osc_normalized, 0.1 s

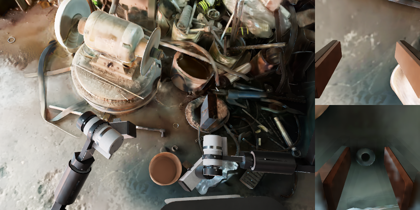R 282 18 16, 7 5 -100, 64 -77 0, 28. L 422 279 132, 9 -25 -97, 0 -97 25, 48. Camera 222 201 950, 37 -6 -93, -5 -100 5

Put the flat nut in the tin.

[-0.002, 0.000, -0.006, 0.000, 0.000, 0.000, 0.27, 0.000, 0.000, 0.000, 0.000, 0.000, 0.000, -0.25]
